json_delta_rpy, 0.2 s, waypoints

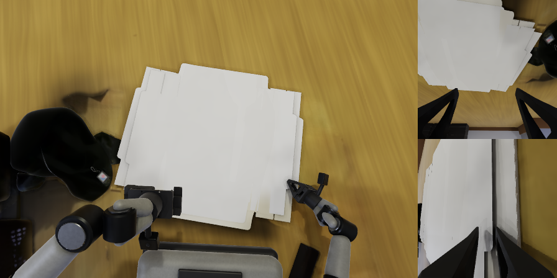R 440 -326 31, 60 50 -62, -9 -74 -67, 26. L 394 145 350, 28 -1 -96, 0 100 -1, 89. Camera 417 14 970, 20 1 -98, 4 -100 0

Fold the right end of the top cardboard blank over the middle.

{"right": {"position": {"x": -0.3, "y": 1.0, "z": -3.7}, "rotation": {"roll": -0.8, "pitch": 0.1, "yaw": 0.5}, "grip": 0.30}, "left": {"position": {"x": 0.0, "y": 1.0, "z": -2.0}}}
